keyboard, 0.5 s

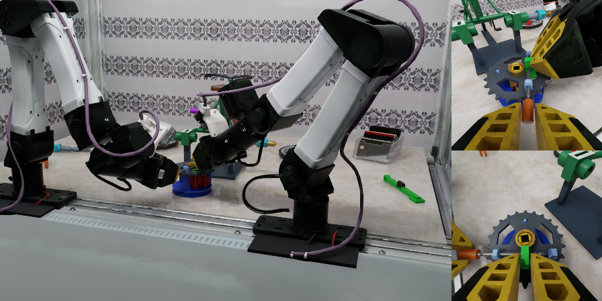R -50 323 1074, -58 56 59, 71 1 70, 8. L -112 332 1033, 64 34 69, 72 7 -69, 11. Camera 398, 0 27 96, 100 -1 0

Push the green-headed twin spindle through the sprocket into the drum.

R> a1 s1 x4 L> d7 r2 w5 k1 q1 x4
